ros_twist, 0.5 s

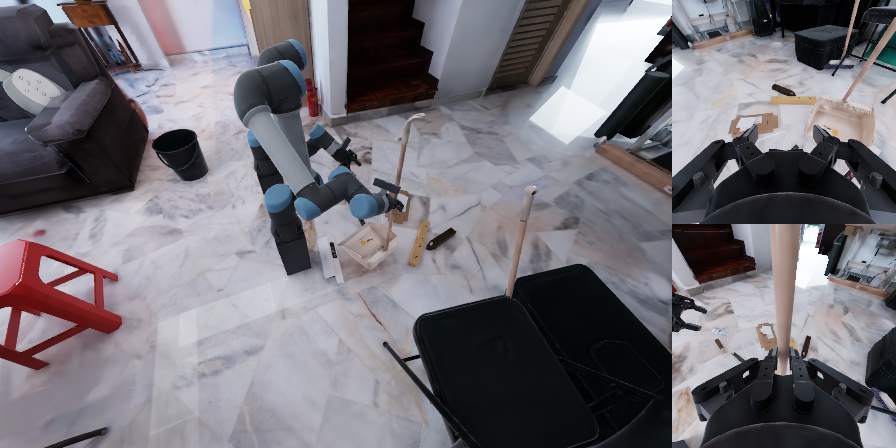R 425 -444 528, 71 41 -57, 54 -84 6, 17. L 435 -81 406, 59 -50 -64, -68 -74 -5, 85. Camera -18 -997 1227, 21 59 -78, 93 -36 -2

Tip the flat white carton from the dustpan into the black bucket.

right_twist: {linear: {x: 0.045, y: 0.247, z: 0.021}, angular: {x: 0.02, y: -0.02, z: 0.67}}
right_gripper: {position: 0.000}
left_twist: {linear: {x: 0.000, y: 0.000, z: -0.001}, angular: {x: 0.00, y: 0.00, z: 0.00}}
left_gripper: {position: 0.085}
